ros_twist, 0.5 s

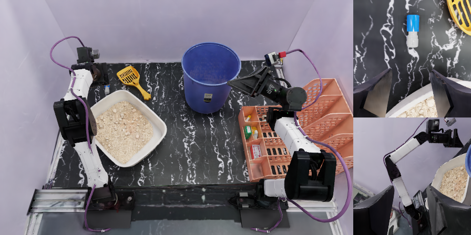R 310 -156 377, 42 87 25, 62 -8 -78, 46. L 518 397 116, 59 10 -80, 17 -99 0, 52. Camera -182 27 972, 51 1 -86, 0 -100 -1

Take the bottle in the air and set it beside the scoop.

right_twist: {linear: {x: 0.000, y: 0.000, z: 0.000}, angular: {x: 0.00, y: 0.00, z: 0.00}}
right_gripper: {position: 0.046}
left_twist: {linear: {x: -0.019, y: -0.003, z: 0.049}, angular: {x: 0.02, y: -0.08, z: 0.00}}
left_gripper: {position: 0.060}
